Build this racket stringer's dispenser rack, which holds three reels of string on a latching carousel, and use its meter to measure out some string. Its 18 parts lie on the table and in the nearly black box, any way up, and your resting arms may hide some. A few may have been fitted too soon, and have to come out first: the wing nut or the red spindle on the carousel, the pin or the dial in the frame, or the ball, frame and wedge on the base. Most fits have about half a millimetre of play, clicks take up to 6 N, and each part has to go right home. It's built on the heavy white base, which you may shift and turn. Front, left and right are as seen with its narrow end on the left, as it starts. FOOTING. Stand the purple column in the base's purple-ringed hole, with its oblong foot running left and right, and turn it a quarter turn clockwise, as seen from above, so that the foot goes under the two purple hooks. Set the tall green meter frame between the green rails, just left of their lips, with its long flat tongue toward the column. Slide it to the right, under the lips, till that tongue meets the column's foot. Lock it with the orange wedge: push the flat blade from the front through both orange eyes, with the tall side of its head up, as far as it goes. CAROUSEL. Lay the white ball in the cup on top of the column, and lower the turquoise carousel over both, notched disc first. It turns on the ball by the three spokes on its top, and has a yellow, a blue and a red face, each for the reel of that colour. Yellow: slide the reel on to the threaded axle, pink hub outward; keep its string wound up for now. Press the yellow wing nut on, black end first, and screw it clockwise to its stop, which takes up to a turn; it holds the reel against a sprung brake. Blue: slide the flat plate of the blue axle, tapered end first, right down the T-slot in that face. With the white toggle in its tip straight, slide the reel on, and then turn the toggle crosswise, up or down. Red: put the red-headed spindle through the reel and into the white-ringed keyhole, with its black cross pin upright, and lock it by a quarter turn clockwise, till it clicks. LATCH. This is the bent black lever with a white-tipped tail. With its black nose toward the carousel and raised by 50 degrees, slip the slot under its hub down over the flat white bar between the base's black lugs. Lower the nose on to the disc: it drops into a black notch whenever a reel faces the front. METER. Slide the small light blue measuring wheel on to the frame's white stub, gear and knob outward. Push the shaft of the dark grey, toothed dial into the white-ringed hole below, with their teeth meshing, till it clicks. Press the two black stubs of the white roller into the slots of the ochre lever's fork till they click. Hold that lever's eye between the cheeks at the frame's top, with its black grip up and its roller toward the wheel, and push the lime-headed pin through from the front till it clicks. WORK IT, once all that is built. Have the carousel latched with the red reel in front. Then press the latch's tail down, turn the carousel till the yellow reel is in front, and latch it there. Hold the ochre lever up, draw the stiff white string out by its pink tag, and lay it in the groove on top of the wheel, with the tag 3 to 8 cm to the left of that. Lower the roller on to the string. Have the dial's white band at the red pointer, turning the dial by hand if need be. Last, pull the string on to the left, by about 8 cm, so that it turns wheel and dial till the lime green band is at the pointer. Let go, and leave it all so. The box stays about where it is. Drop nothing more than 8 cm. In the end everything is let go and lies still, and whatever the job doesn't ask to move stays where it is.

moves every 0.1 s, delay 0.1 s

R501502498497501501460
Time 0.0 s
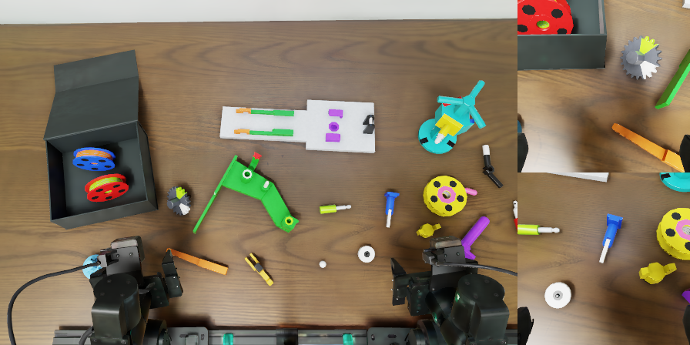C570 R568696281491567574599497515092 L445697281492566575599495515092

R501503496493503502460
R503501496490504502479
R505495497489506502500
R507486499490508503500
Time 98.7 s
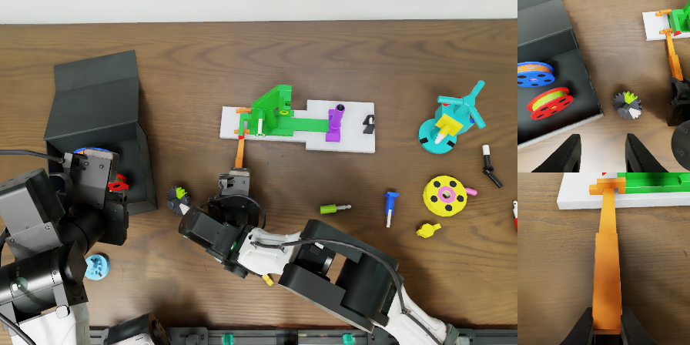C570 R485725325502552585600503496015 L441665301510575565599501484027

R503499498
R503499498
R502498498
R502498498
R501498498
R500498499
R499498499
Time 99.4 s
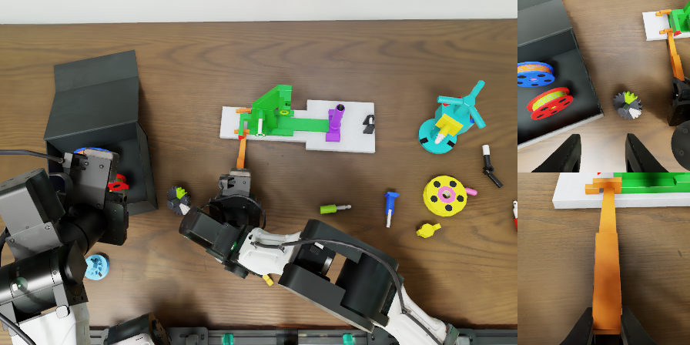C570 R486725325504552585600501495015 L441665301510575565599501484027

R499498499
R499498499
R499498499
R499498499
R499498500
R499498500
R499498500
R499498500
R499498500
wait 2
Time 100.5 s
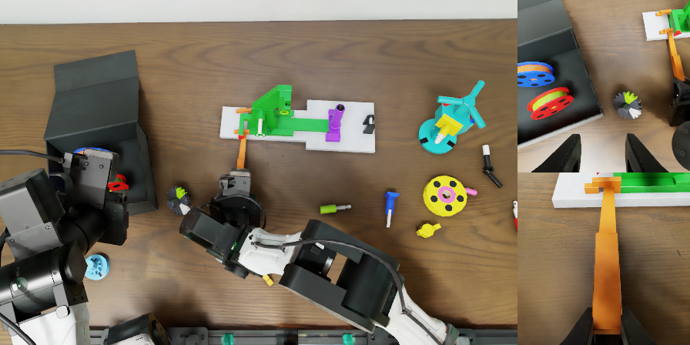C570 R486725325503553585600501495015 L441665301510575565599501484027

R501498505
R501498508
R501497511501501501490
R502497514
R502497517
R502497519
R502497519
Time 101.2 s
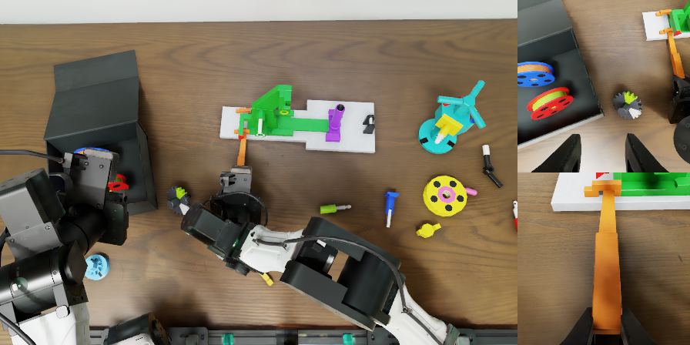C570 R486725327503553585600501496015 L441665301510575565599501484027

R501497520
R501497522
R501497523502502501490
R501497525503502501490
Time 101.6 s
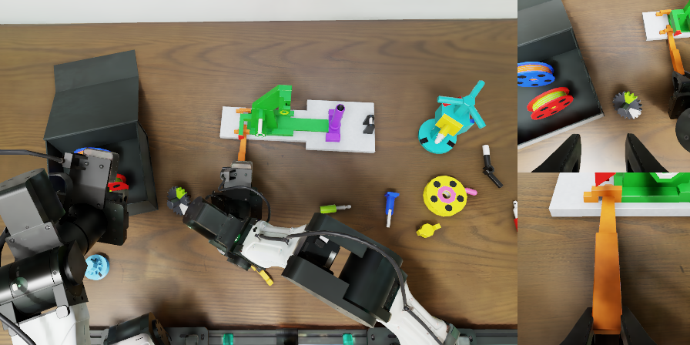C570 R487725328502553584600500497015 L441665301510575565599501484027

R501497528503503502490
R501497529503503502490
R501497532503503502490
R501497535503503502490
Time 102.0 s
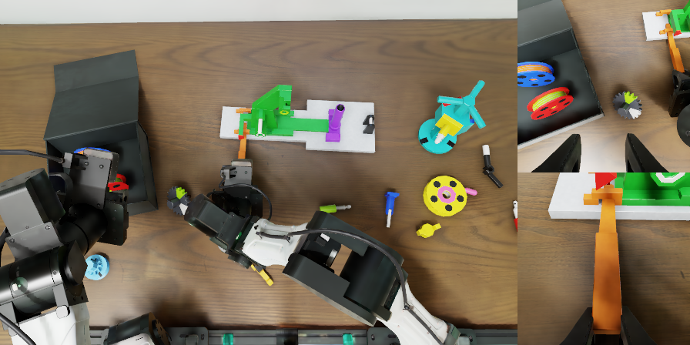C570 R487725329502554584600499498015 L441665301510575565599501484027

R501496537503503503490
R501496539503504503490
R501495535504504502490
R501495535505504502490
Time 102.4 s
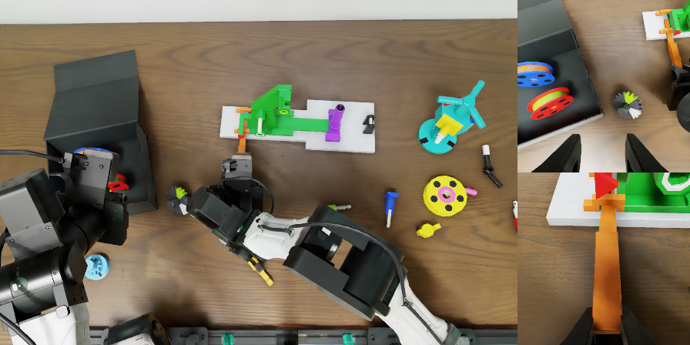C570 R487725333501555584600500498015 L441665301510575565599501484027

R502495531505504502490
R503493528505505502490
R503491525505505502490
R503491523505505502490
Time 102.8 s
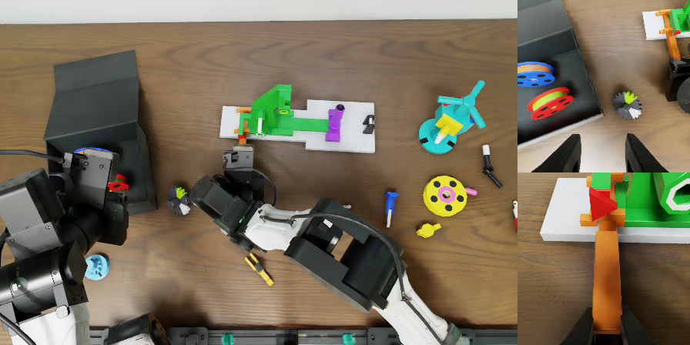C570 R487725337501555584600500498015 L441665301510575565599501484027

R503492523505506502490
R503492523506506502490
R502491522506506502490
R503492522506505502490
R503492522506505502490
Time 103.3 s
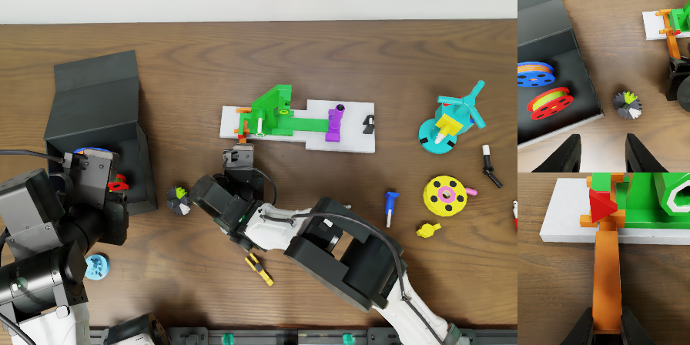C570 R487725338501555584600501498015 L441665301510575565599501484027

R503492517505505501490
R503491510504504500490
R503491506504503500490
R503491506504503500490
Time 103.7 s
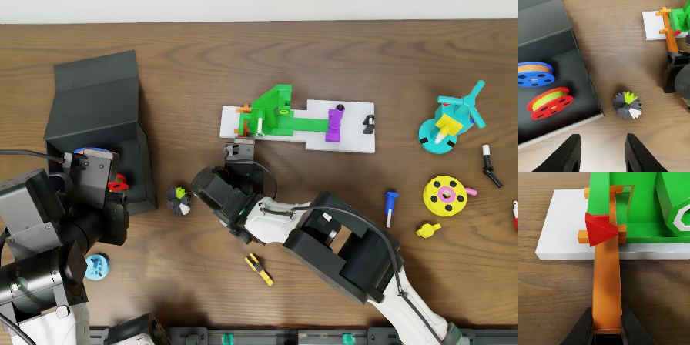C570 R487725341501554584600503497015 L441665301510575565599501484027

R500497500502501499490
R498502495500499499490
R496505492499498498490
R495508489498497498490
R494509489498497498490
R494509489498497498514
R495509489498497498514
R494509489497497498511
R493512487496495499500
R493512489496495499500
